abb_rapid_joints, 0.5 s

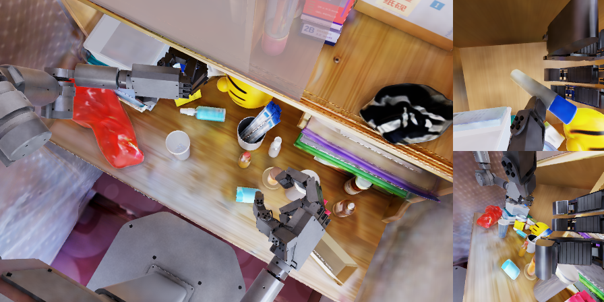R joints -140 124 -145 131 60 20 116, 404 -151 285, 36 89 -29, -82 45 35, 43, tips -61 -65 138, -69 -115 136, -45 -132 134, -6 -90 64. L joints -13 115 -81 86 44 -81 67, 612 183 244, 90 33 -30, 42 -85 32, 17, tips -57 95 115, -61 126 120, -30 130 118, -11 105 33. Camera 247 -128 1093, 23 12 -97, 47 -88 0
T_ROB_R: MoveAbsJ [-140.0,124.1,-145.0,130.6,60.1,20.2,116.5], vmax, fine, tool0;
T_ROB_R: g_MoveTo 43.1;
T_ROB_R: Set_thumb [-60.9,-64.7,138.2];
T_ROB_R: Set_index [-68.9,-114.8,135.6];
T_ROB_R: Set_middle [-44.6,-131.9,133.9];
T_ROB_R: Set_ring [-5.6,-90.1,64.1];
T_ROB_L: MoveAbsJ [-12.8,114.6,-81.3,85.9,43.6,-81.1,66.9], vmax, fine, tool0;
T_ROB_L: g_MoveTo 16.7;
T_ROB_L: Set_thumb [-56.7,95.0,114.9];
T_ROB_L: Set_index [-60.5,125.6,120.1];
T_ROB_L: Set_middle [-29.9,129.8,117.7];
T_ROB_L: Set_ring [-11.0,104.9,32.7];

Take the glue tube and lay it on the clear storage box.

T_ROB_R: MoveAbsJ [-139.8,124.2,-143.9,131.2,62.1,19.0,115.0], vmax, fine, tool0;
T_ROB_R: g_MoveTo 46.6;
T_ROB_R: Set_thumb [-61.1,-64.9,138.1];
T_ROB_R: Set_index [-68.7,-114.5,135.4];
T_ROB_R: Set_middle [-44.4,-131.4,133.6];
T_ROB_R: Set_ring [-5.6,-90.0,63.8];
T_ROB_L: MoveAbsJ [-25.6,114.7,-85.5,106.1,19.9,-73.1,42.3], vmax, fine, tool0;
T_ROB_L: g_MoveTo 15.2;
T_ROB_L: Set_thumb [-56.8,94.8,115.0];
T_ROB_L: Set_index [-60.8,126.2,120.4];
T_ROB_L: Set_middle [-30.1,130.4,118.0];
T_ROB_L: Set_ring [-11.2,104.9,32.2];
